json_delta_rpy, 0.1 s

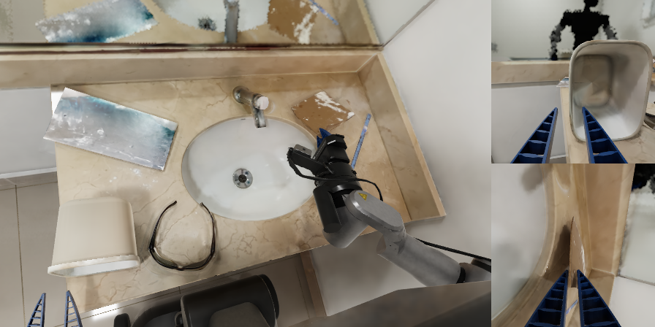R 401 -300 62, 83 -28 -47, 45 -14 88, 12. L 151 334 83, 99 -15 9, -15 -99 2, 33. Camera 178 177 718, 24 -34 -91, -22 -93 29

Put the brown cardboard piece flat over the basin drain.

{"right": {"position": {"x": -1.5, "y": 1.5, "z": 15.8}, "rotation": {"roll": -0.1, "pitch": 0.9, "yaw": 4.1}, "grip": 0.05}, "left": {"grip": 0.33}}
